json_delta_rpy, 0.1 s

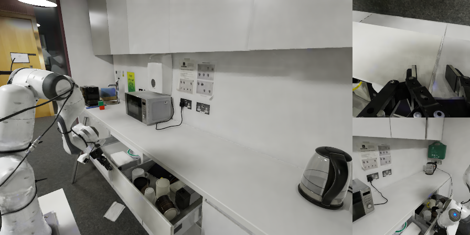R 419 221 -92, 38 -30 -87, 0 94 -33, 46. Camera 82 -775 580, 64 70 -31, 74 -67 2

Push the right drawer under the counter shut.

{"arm": {"position": {"x": 22.4, "y": -0.3, "z": -0.1}, "rotation": {"roll": -0.1, "pitch": -2.3, "yaw": 0.7}, "grip": 0.52}}
